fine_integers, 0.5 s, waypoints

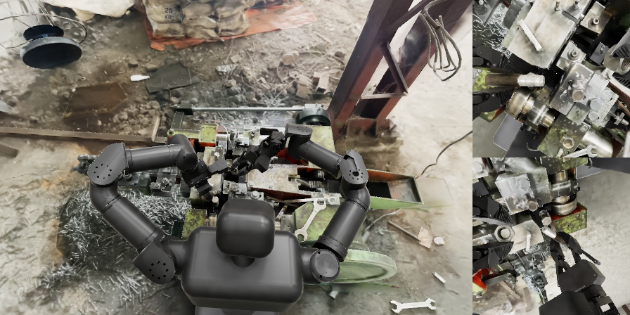R 422 46 146, -20 66 -72, 33 74 58, 26. L 320 163 83, 2 -14 -99, -86 -51 6, 22. Camera -179 20 1173, 55 2 -84, 6 -100 1
42190,4618,14590,-3517,-26382,-9673,2607,31959,16317,8318,26351,-14885,1278,2158

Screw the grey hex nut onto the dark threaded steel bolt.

42094,3009,15990,-433,-27079,-11022,0,34052,14949,9818,25118,-16580,1562,0
